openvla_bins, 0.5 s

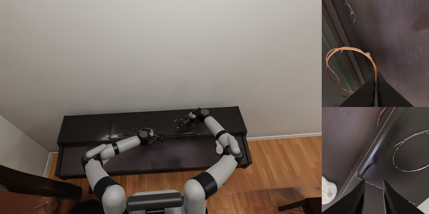R 202 127 1277, 0 58 82, -57 -67 47, 23. L -80 225 1261, 0 52 86, -18 84 -51, 3. Camera 1318, -1 -57 -82

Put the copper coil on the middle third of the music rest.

128 128 128 128 128 128 68 132 104 149 125 130 126 0
